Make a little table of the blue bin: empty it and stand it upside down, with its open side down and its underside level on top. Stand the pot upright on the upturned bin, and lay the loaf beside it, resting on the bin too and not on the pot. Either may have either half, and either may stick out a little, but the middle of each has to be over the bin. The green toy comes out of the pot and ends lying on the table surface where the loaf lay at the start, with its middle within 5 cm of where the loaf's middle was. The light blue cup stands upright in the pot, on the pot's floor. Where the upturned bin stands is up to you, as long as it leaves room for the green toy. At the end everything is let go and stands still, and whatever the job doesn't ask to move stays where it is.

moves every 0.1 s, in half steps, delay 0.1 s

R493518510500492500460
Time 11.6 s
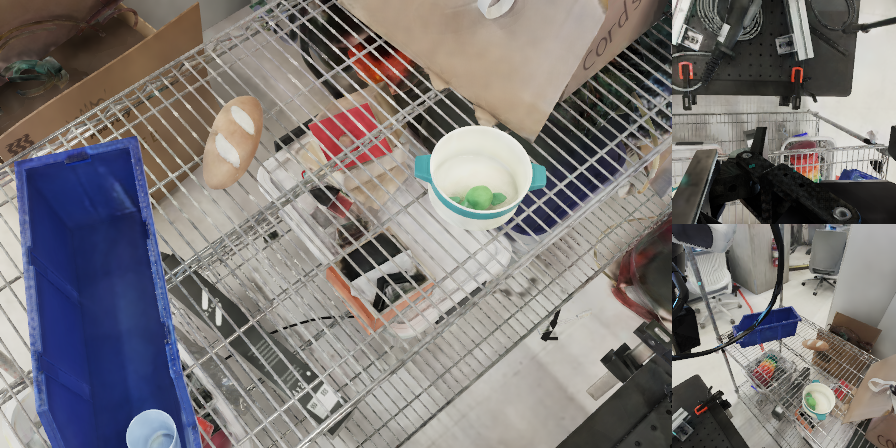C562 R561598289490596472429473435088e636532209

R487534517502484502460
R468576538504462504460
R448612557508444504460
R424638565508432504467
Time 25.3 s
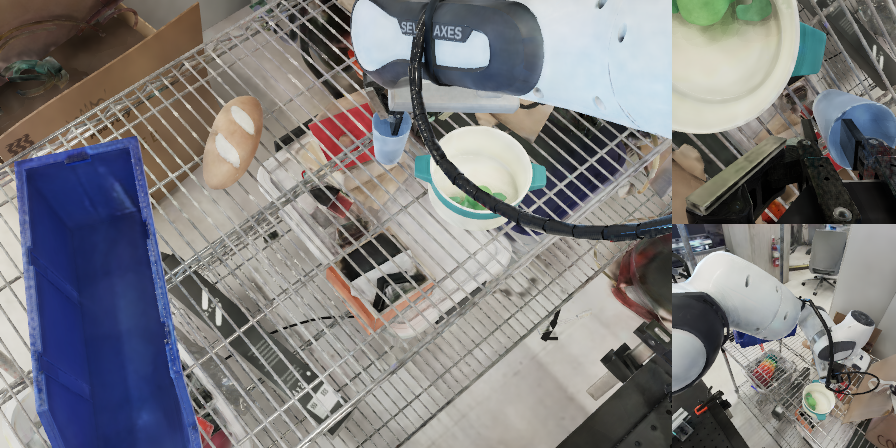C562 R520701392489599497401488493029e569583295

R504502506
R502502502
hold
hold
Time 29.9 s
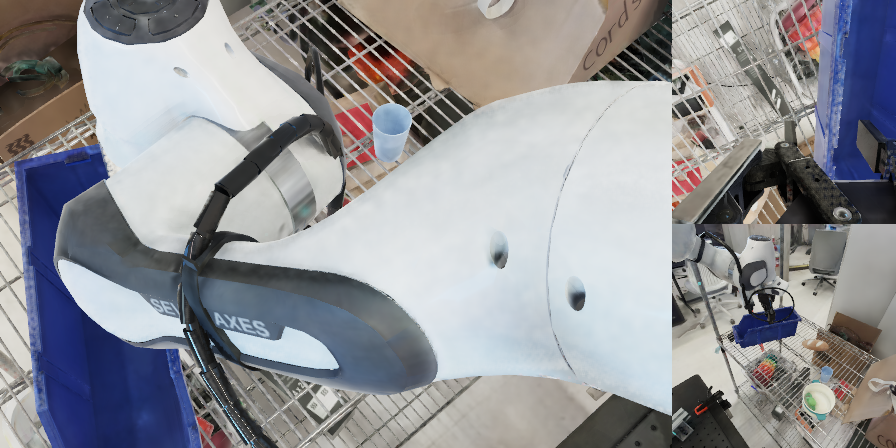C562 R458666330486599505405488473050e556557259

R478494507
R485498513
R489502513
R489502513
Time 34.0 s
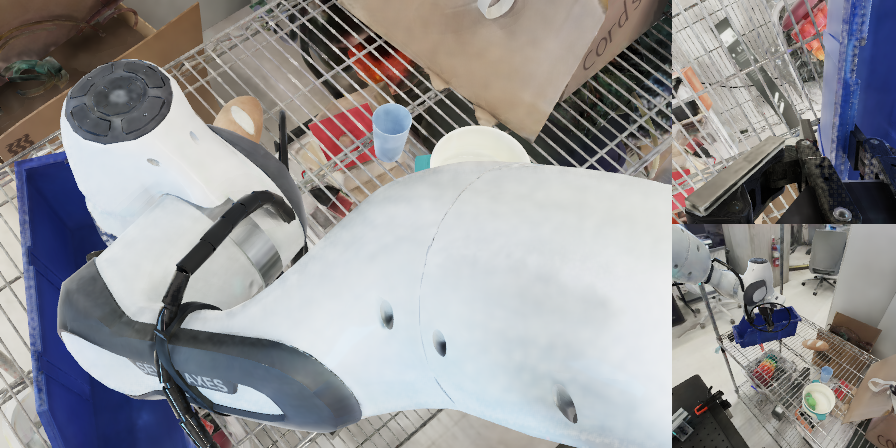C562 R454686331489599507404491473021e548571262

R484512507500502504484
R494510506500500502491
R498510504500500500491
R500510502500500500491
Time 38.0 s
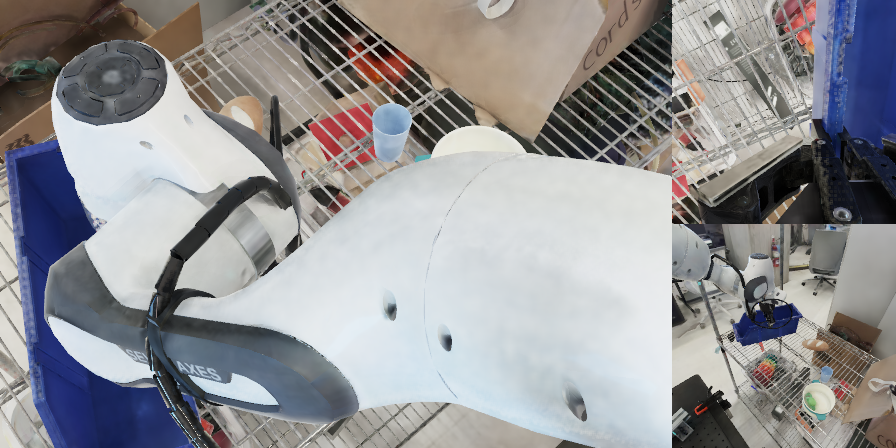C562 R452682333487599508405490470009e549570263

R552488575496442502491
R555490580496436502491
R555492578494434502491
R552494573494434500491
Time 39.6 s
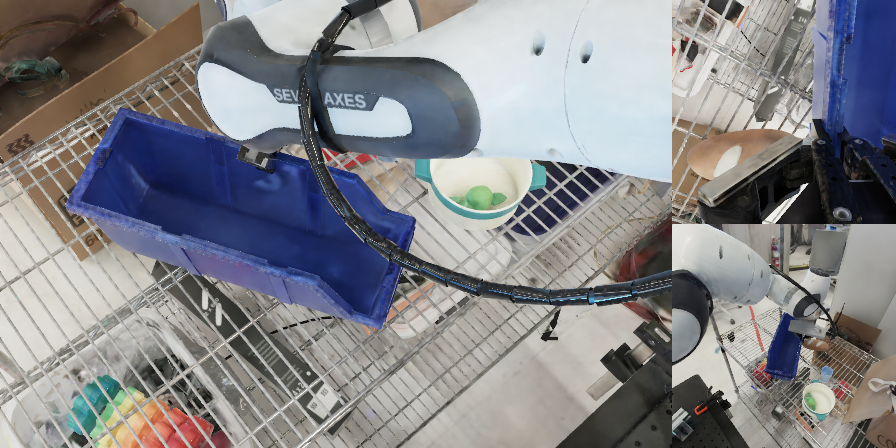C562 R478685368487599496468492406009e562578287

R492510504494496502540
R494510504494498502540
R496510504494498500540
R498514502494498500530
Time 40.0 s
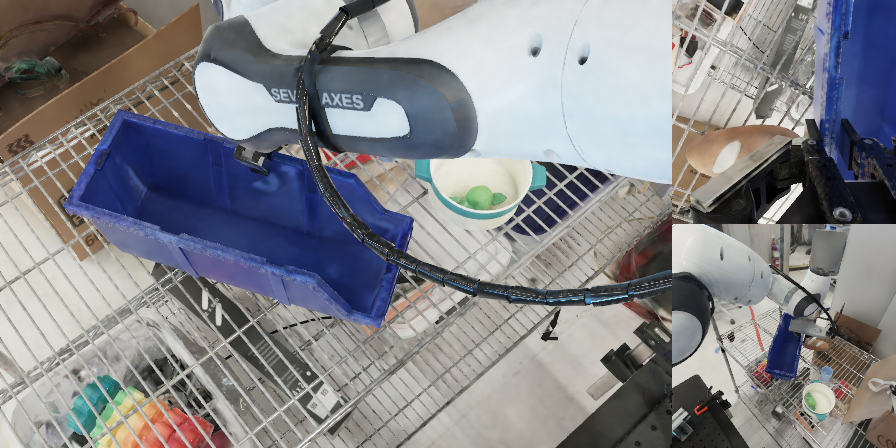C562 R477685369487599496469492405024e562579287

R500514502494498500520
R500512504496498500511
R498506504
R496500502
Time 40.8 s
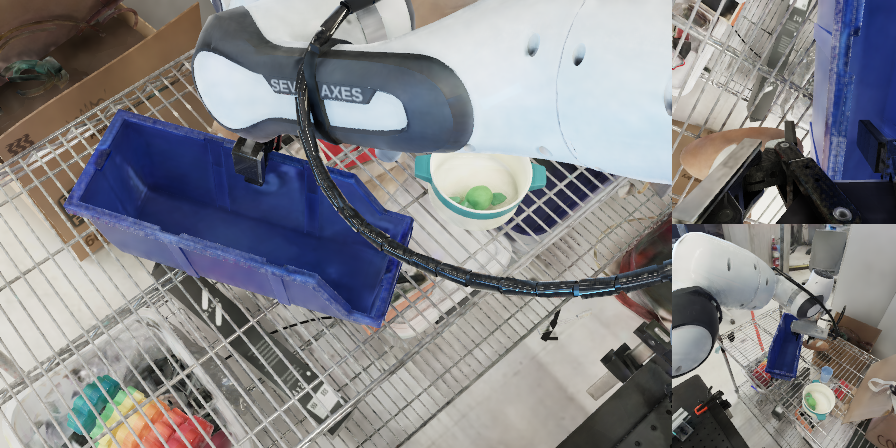C562 R476687369487599492470489405050e562583289

R502500496
R502500496
R506482498
R508466498
R512432501
R518402503
R520400503
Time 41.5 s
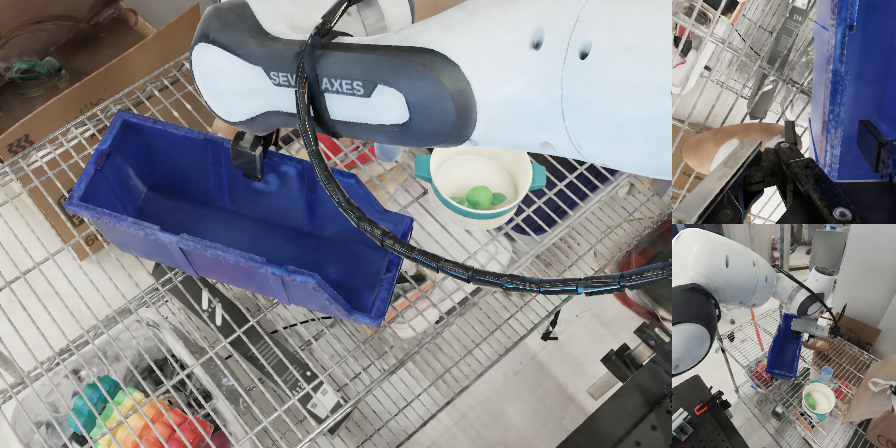C562 R476683369486599493470489405050e562581289

R524412503
R522446501
R520476497
R518494495
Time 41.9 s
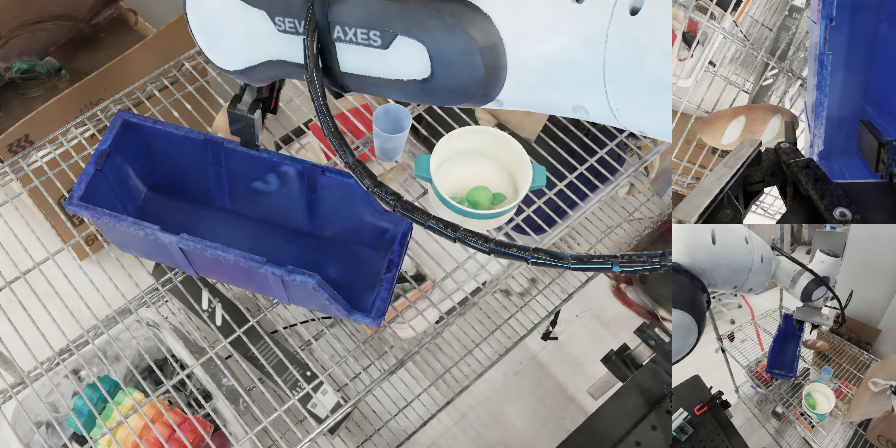C562 R477671371486599493470489405050e564576288

R516500495
R516500495
R514498497
R512496497
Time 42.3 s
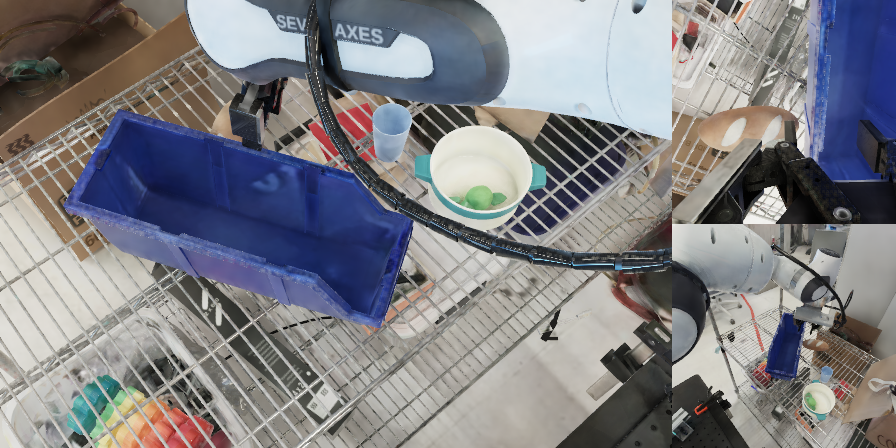C562 R478671370487599492470489405050e565575288

R510494497
R506494496
R502496498
hold
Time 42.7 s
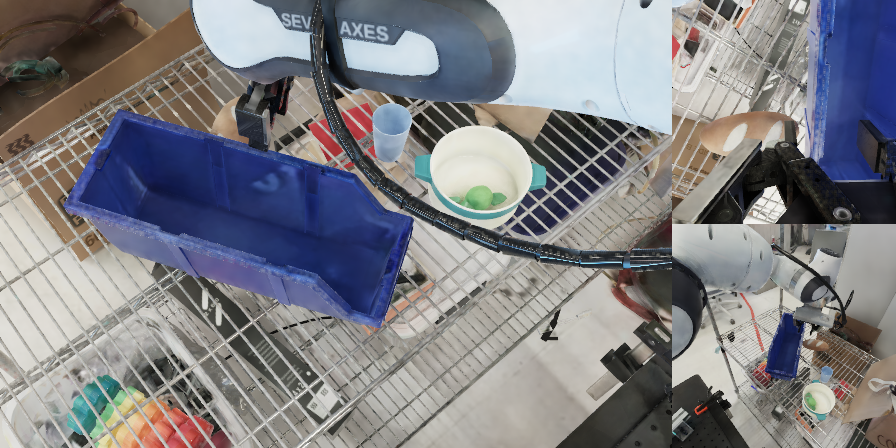C562 R479671370487599492470489405050e565574287

R496502502
R496504504
R496504504
R494502504
R494502504
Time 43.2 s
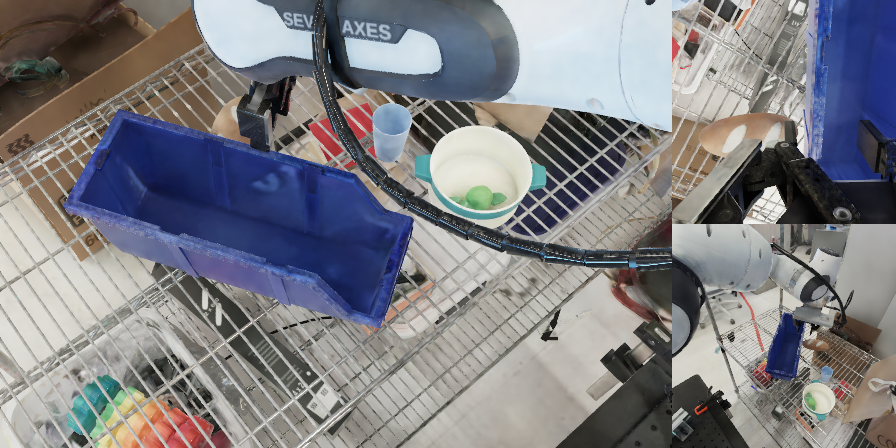C562 R480670369487599492470489405050e565574287

R496502504
R496502502
R496502502
R498504502
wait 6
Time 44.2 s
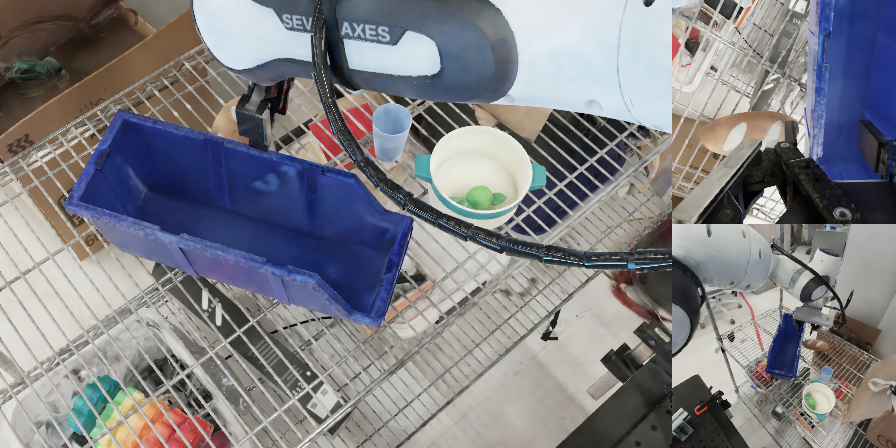C562 R479671370487599493470489405050e565574287

hold
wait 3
R490498495500498502500e498496496
R469496478501496510500e495486488
R443494452501492518500e492472473
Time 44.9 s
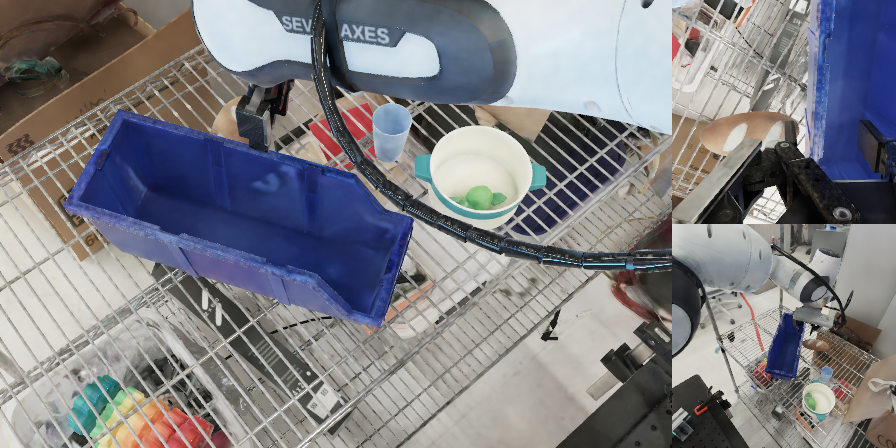C562 R478671370486599493470490405050e564574286

R417492421502488528500e487456457
R408488392502486536500e488434439
R417480375506486540500e493414423
R442472368510492541500e501398410
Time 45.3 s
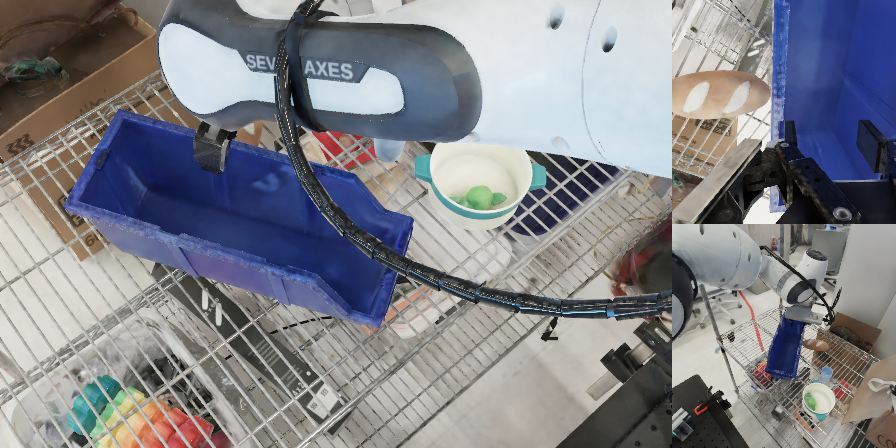C562 R464672362473596495477489403050e562572282

R478470372516498537500e512388403
R521472383520504529500e522384399
R563476394523510521500e532386400
R598482406525514514500e542392404
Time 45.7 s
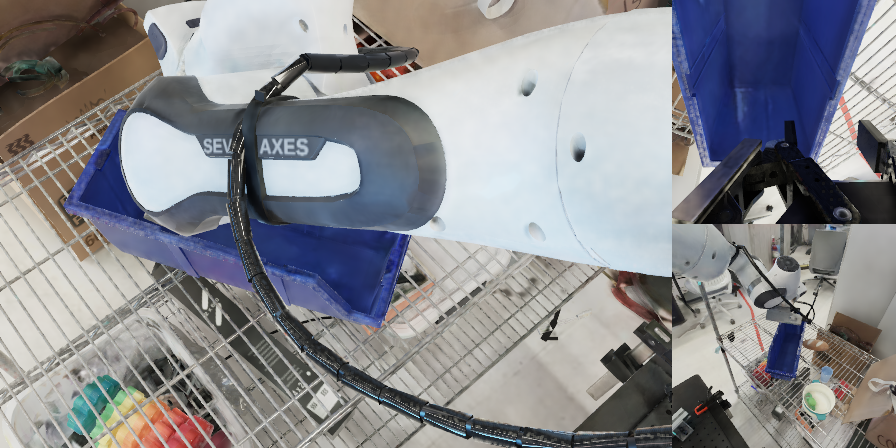C562 R453670347455589504479494402050e559562271

R623486417524516505500e547400413
R635488428522514499500e549412423
R628488440518512497500e548426437
R603488452512508497500e541444454
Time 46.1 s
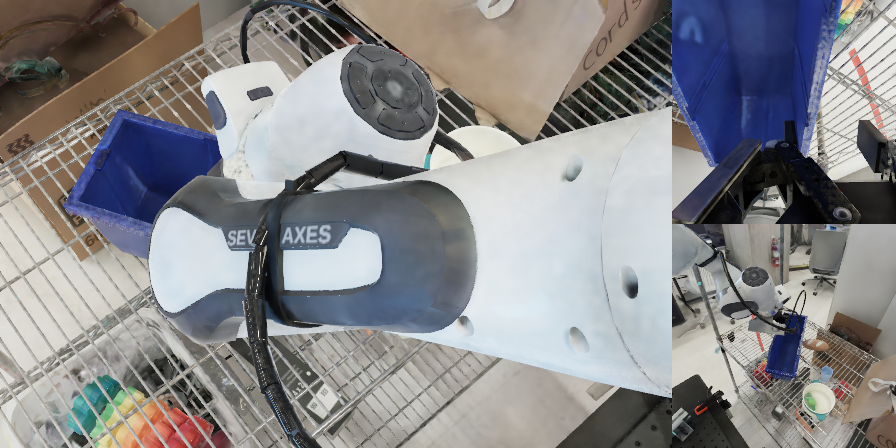C562 R465669338452586520472506404050e562552260

R570488464504504498500e534458470
R546488475
R529488482
R521488483
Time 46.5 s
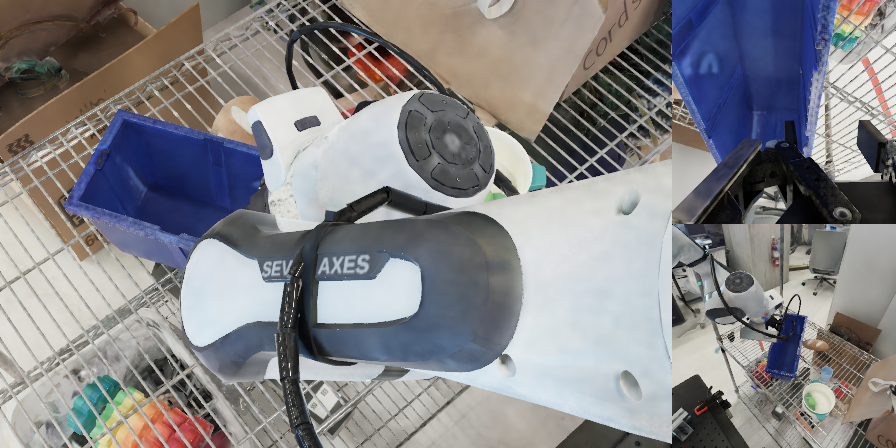C562 R473669335454585525469511406050e564548256

R517490483
R515490483
R513492485
R509492489
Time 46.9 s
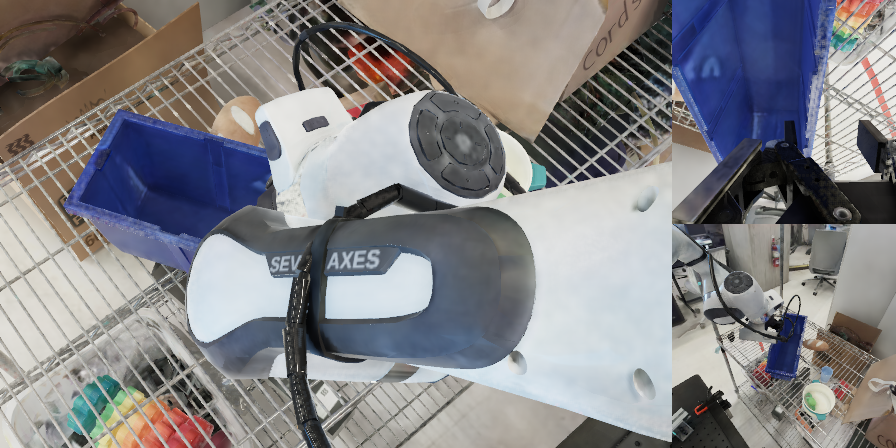C562 R475669334454585524469510406050e565547255

R504496492
R500498496
hold
R498504500
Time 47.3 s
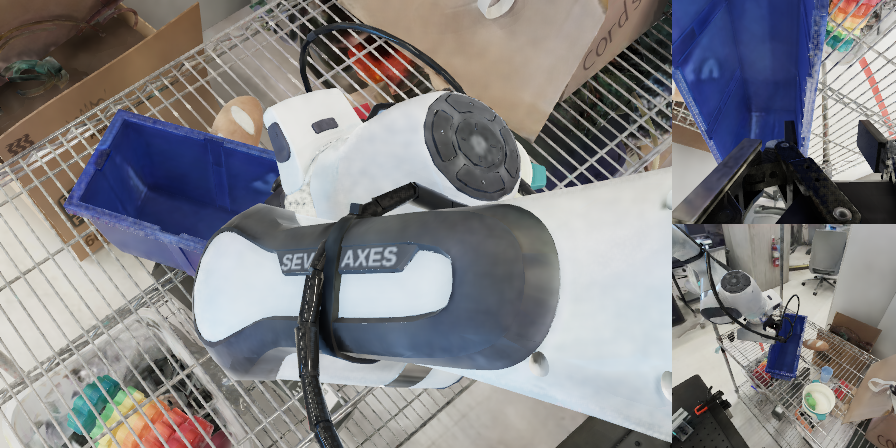C562 R476667333454585524469510405050e567545255

R498504502
R496504502
R496502502
R496502502
R496502502
R496502502
R496502502
R496502502
R496502502
R496502502
R496502502
R498502502
R498502502
R498502502
R492514507
R485526511
R477546519
R468562526500502500500
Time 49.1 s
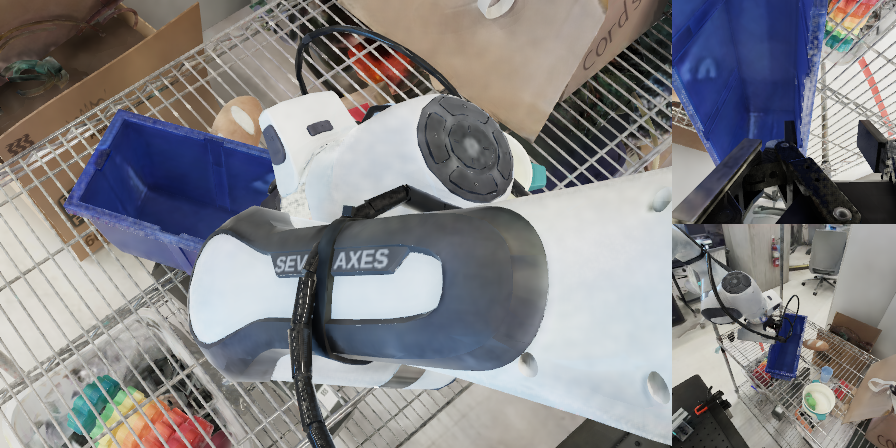C562 R475669333454585524469510405050e565547255

R466568530
R464568532
R464564532
R464560532
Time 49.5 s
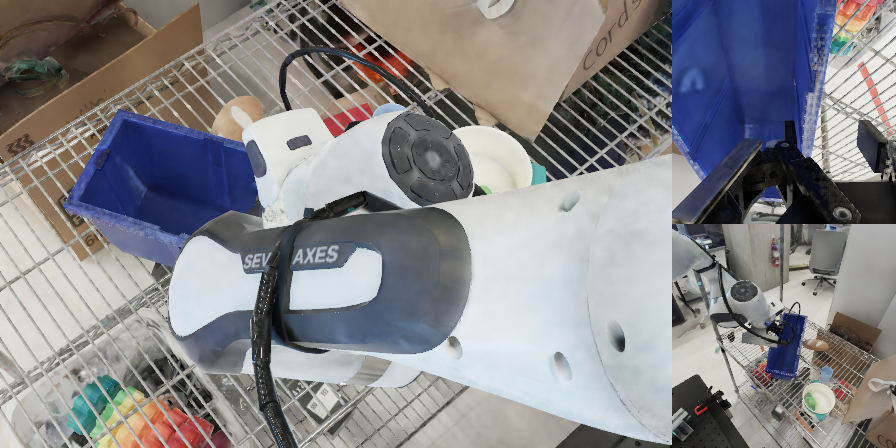C562 R470680335454586522469508405050e559554260

R468550530506502500500
R472542528506502500500
R480526525506502500500
R489512519506502500500
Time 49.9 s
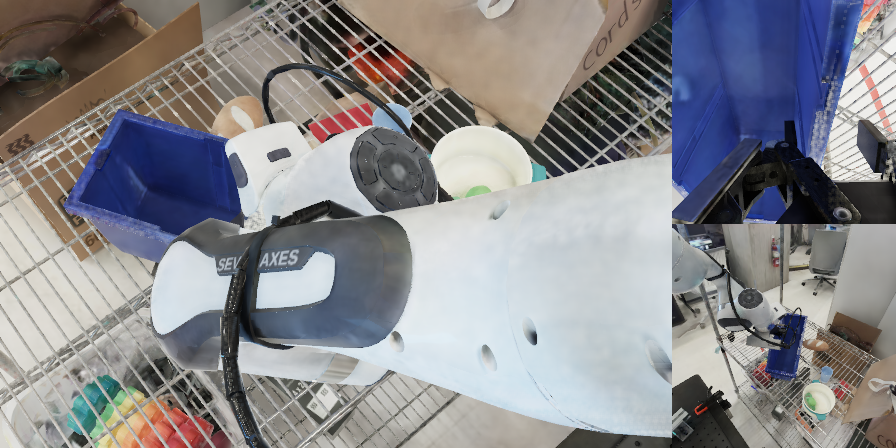C562 R466686337454586522470508405050e555560262

R495500516506504502460
R499496514506504502460
R501494512506504500460
R503496510506502500463
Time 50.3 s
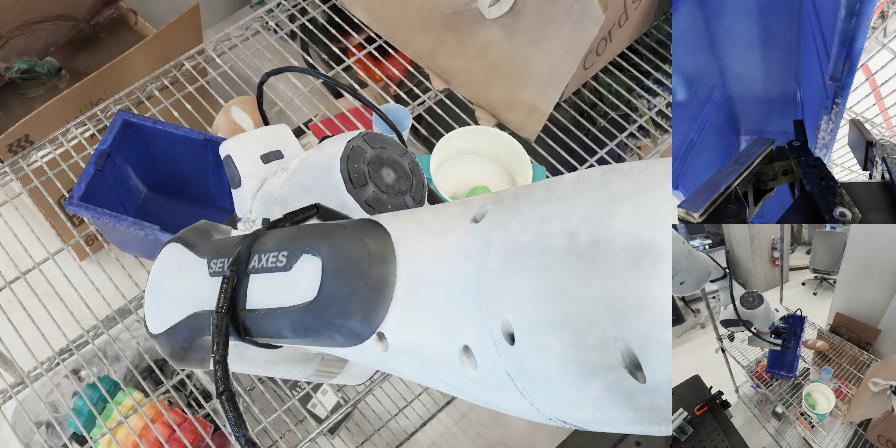C562 R465687338454586522469508405032e554562263

R504498508504502500473
R502500504504500500483
R500500500502500500491
R500500500500500500491
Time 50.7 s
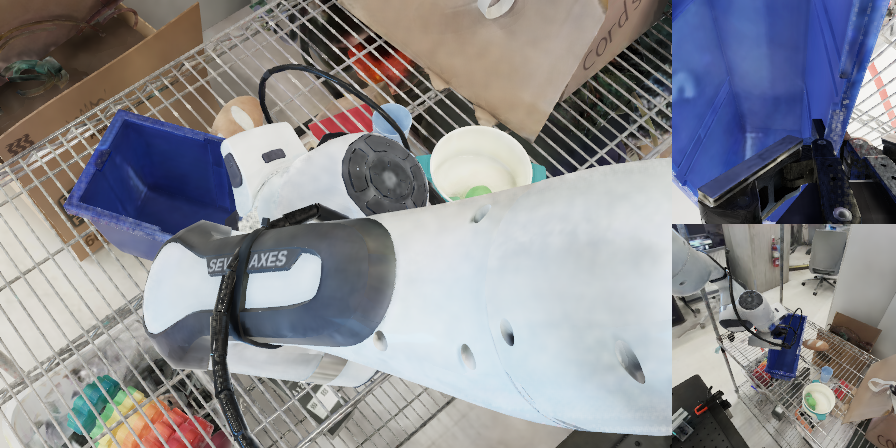C562 R465687339454585525468510406008e554562263

R500500500500500500491
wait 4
R500486500
R500472500
R500462500
R500450500
R498452498
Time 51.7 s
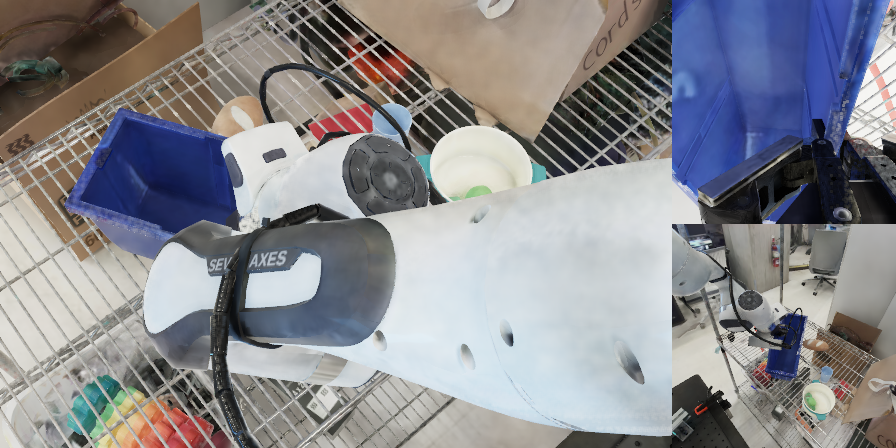C562 R466687340454585525468511406008e554562263

R498456492
R499462490
R503468488
R503472488
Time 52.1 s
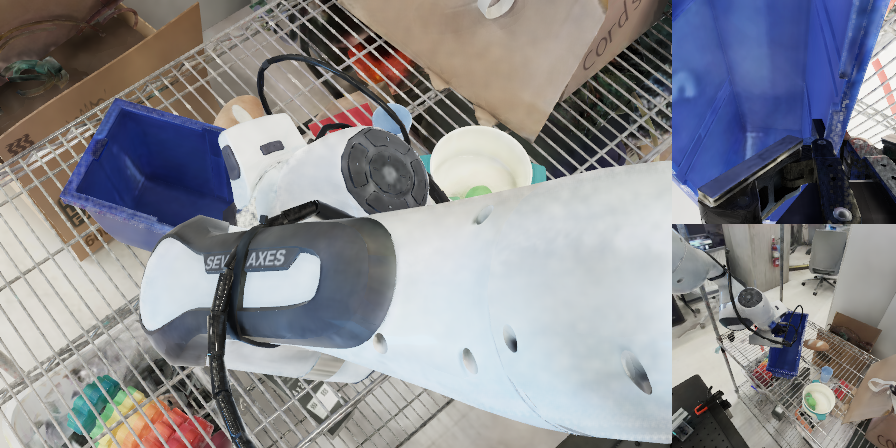C562 R465684341454585526468512406008e554561262

R503472488
R505474488
R507480490
R508490493
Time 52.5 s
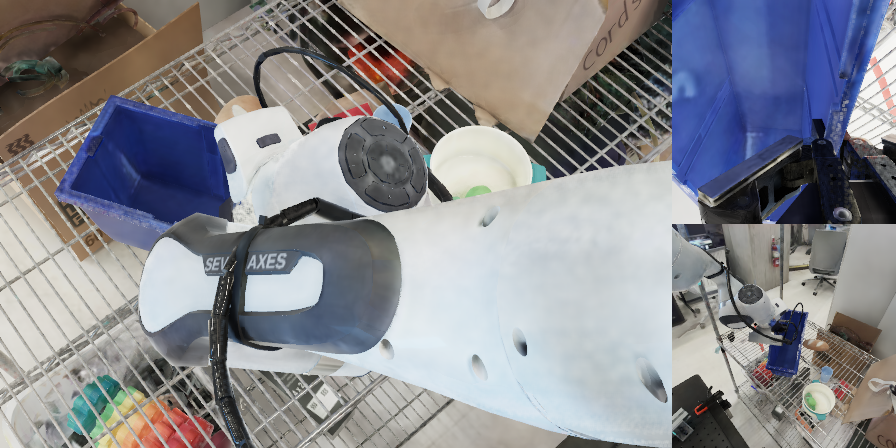C562 R464682340454585525468511406008e555560261

R506498496
R504504498
R500506502
R498504502
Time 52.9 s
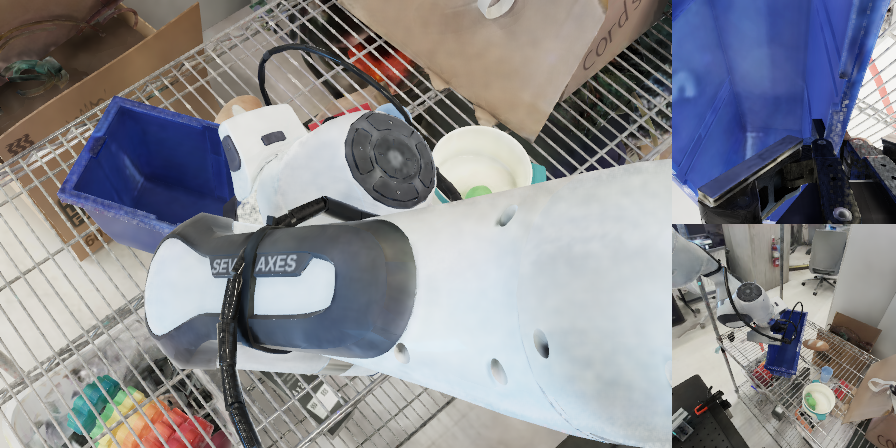C562 R466680339454585524468510406008e556558260

R496502504
R494502504
R494502504
R494502504
R494502504
R494502504
R494502504
R496502504
R496502504
R496504504
R498504504
R498504502
hold
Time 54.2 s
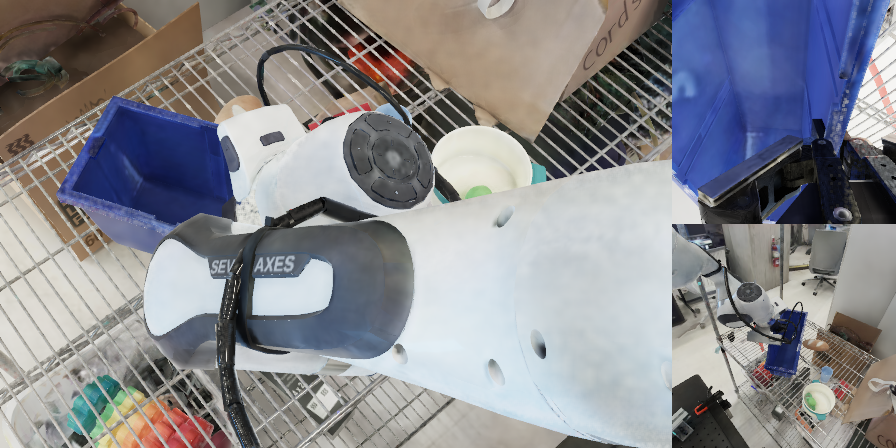C562 R465681339454585524468510406008e556558260

hold
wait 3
R502480502498500500491
R502460500496500502491
R502428500480498507491
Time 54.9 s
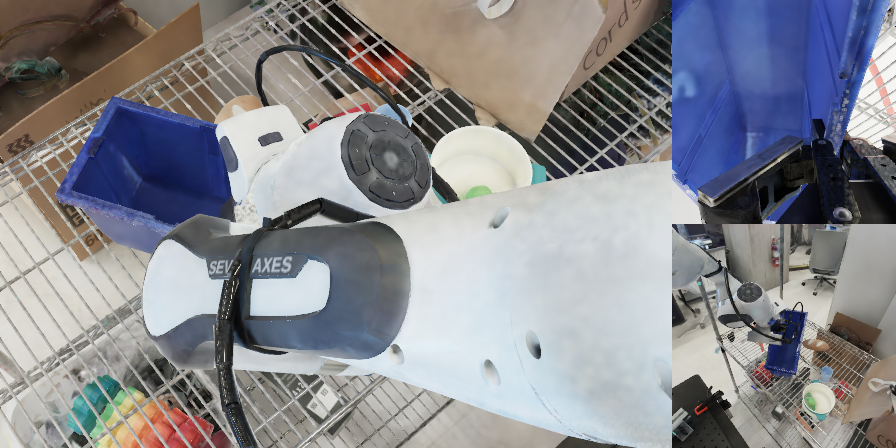C562 R465680339454585525468510406008e556558260

R504402496463498512491
R506406494445496517491
R512422495435496520491
R514446495429496522491
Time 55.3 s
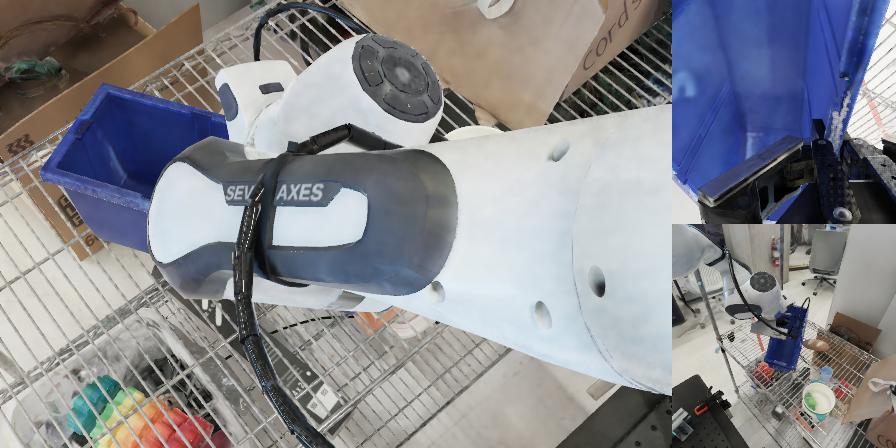C562 R463671340449585510469493405008e560555262

R512464497427496522491
R502476492426496524491
R489482491424498525491
R480492493424498525491
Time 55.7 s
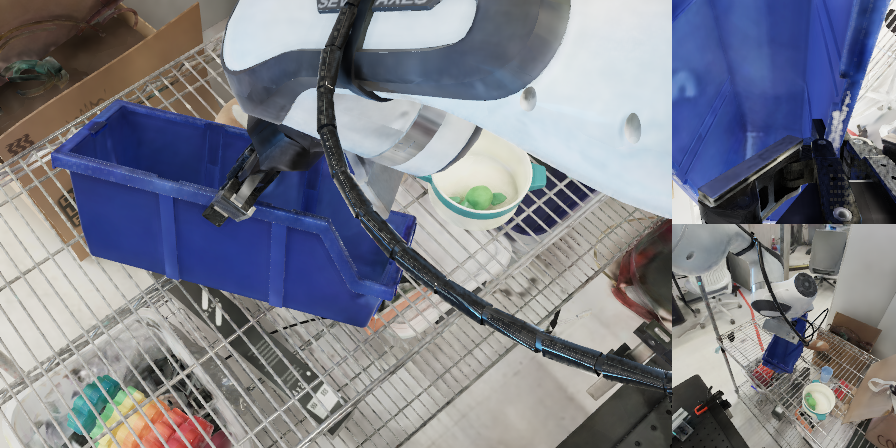C562 R468665341442579480474459413008e567555271

R476498497424498525491
R476504499422498525491
R474508502422498525491
R474508502420498525491
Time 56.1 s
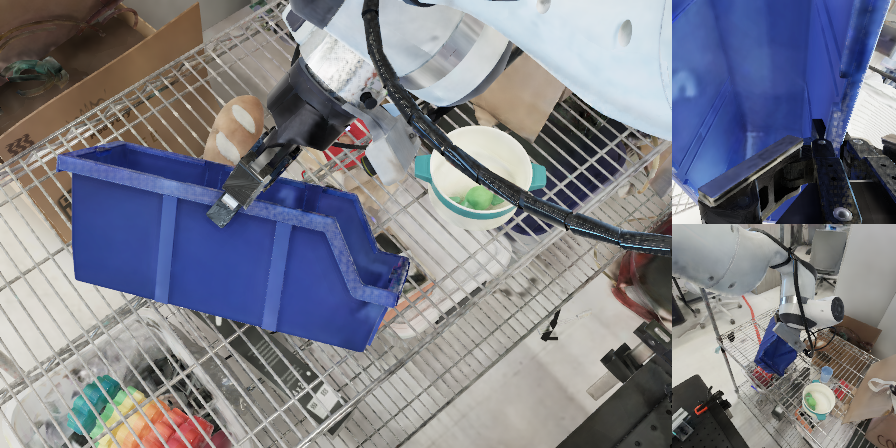C562 R468667340436562454480429432008e569565284

R476508505420498525491
R476512507420498525491
R477516509422498525491
R479528509443498521491
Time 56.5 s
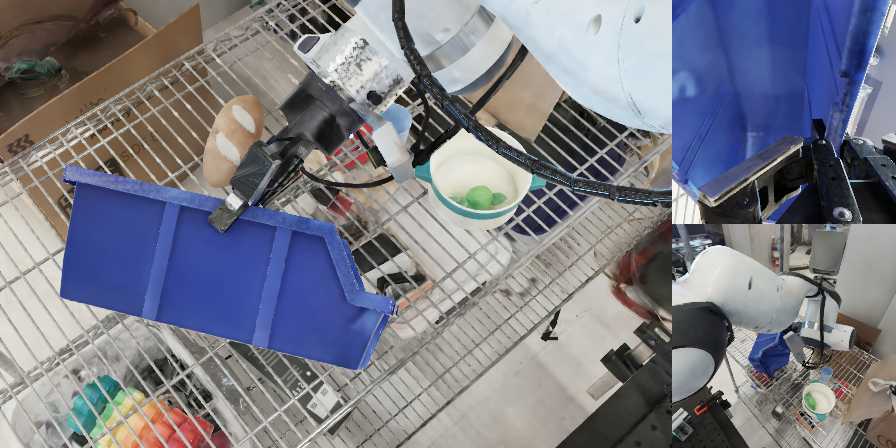C562 R468671340432536437487409461008e570584296

R482540507461498516491
R482532503477498511491
R482514497483496509491
R482500495488498507491
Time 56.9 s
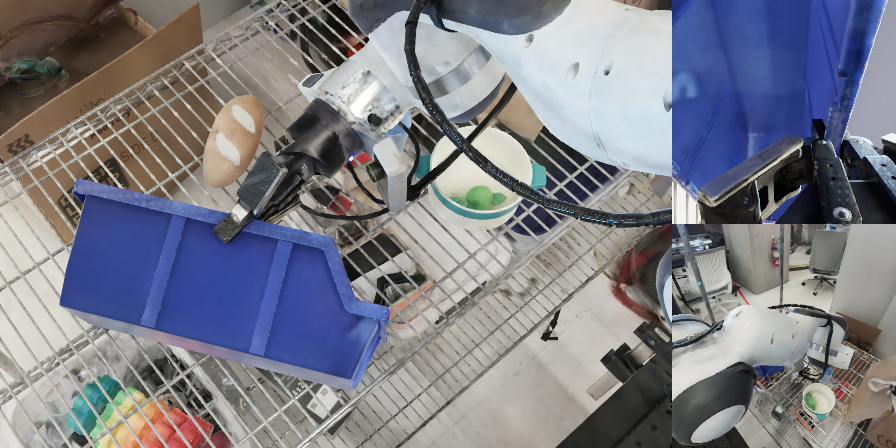C562 R467680342430522432492403476009e572604301

R488504495490498505491
R490504493490498505491
R493504492490498503491
R495504490492498504535
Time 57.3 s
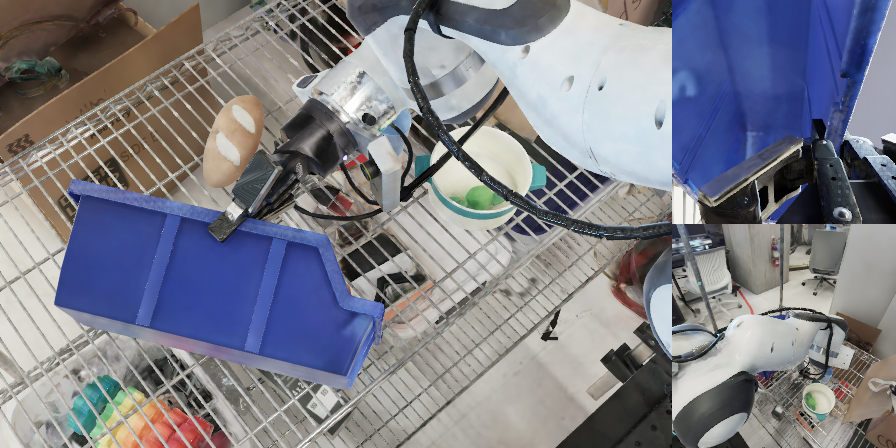C562 R466681342430520431494403478008e572609301

R495504490492500504535
R497502488492500504535
R497500488492500504525
R497498490494500504515
